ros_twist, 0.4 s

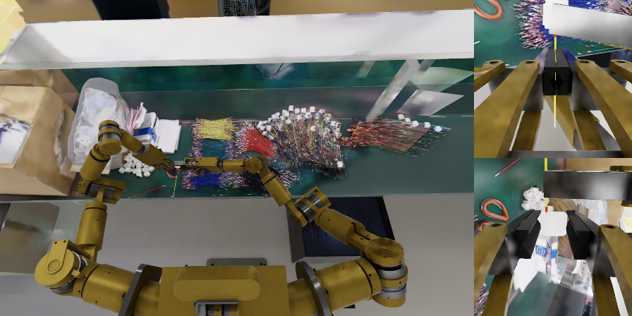R 485 238 190, 20 91 -38, 2 38 93, 28. L 450 251 192, -2 -37 -93, -5 -93 37, 0. Camera -14 -48 1226, 46 2 -89, -1 -100 -2

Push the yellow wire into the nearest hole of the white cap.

right_twist: {linear: {x: 0.000, y: 0.000, z: 0.000}, angular: {x: 0.00, y: 0.00, z: 0.00}}
right_gripper: {position: 0.000}
left_twist: {linear: {x: 0.010, y: 0.001, z: 0.000}, angular: {x: 0.00, y: 0.00, z: 0.00}}
left_gripper: {position: 0.000}
